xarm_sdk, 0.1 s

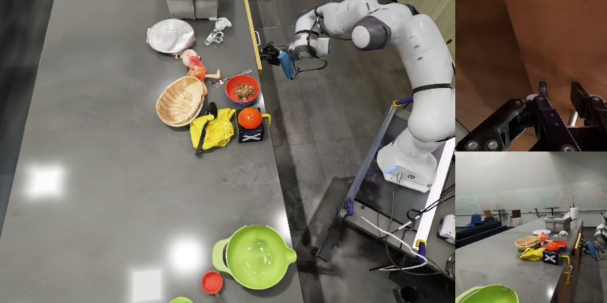R 739 -267 -111, 86 17 -47, 46 10 88, 28. Camera 281 767 1033, 24 -38 -89, -85 -53 0
arm.set_servo_cartesian([739.4, -267.2, -111.1, 118.3, 0.3, 101.3])
arm.set_gripper_position(282)

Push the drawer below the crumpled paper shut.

arm.set_servo_cartesian([762.7, -252.9, -116.0, 117.9, -0.2, 100.3])
arm.set_gripper_position(284)
